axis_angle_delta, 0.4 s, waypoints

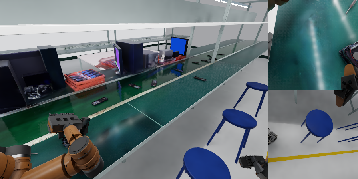R 445 -555 29, 56 -1 -83, 2 100 0, 150, tips -94 -46 167, -184 -207 116, -161 -231 111, -38 -91 42, -19 -109 35. L 588 358 42, -14 9 -99, 28 96 5, 50, tips -93 72 151, -113 135 145, -79 142 150, -37 90 43, -18 109 35. Base. Camera 86 0 600, 89 0 -47, 0 -100 -1

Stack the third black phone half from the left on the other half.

right position: 0.0 0.0 0.0; thumb: 0.0 0.0 0.0; index: 0.0 0.0 0.0; middle: 0.1 0.0 0.1; ring: 0.0 0.0 0.0; little: 0.0 0.0 0.0
left position: -0.1 -0.1 -0.4; gripper: 4.8; thumb: -0.1 0.0 0.0; index: 0.0 0.0 0.0; middle: 0.0 0.0 0.0; ring: 0.0 0.0 0.1; little: 0.0 0.0 0.1
base: 0.0 0.0 0.0
